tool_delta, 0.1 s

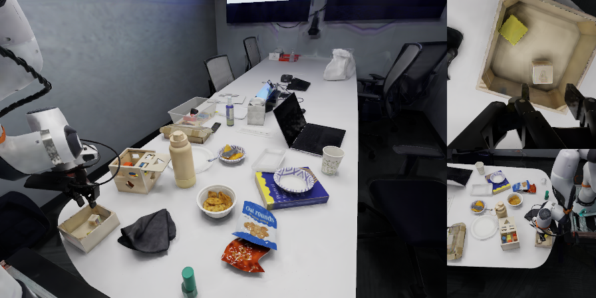R -497 545 541, -1 100 -3, -98 0 18, 43. Camera 649, -2 53 85, 100 4 0

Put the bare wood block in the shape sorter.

R504503535501497491499
